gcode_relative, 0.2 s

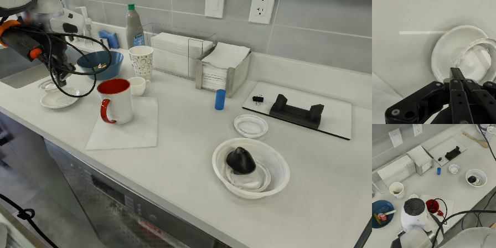R 386 204 87, 0 24 -97, -1 97 24, 2. Camera 84 -421 396, 66 41 -63, 52 -85 0

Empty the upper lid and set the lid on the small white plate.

G91 G1 X0.5 Y0.2 Z0.1 A0.0 B0.0 C0.0 S0.0
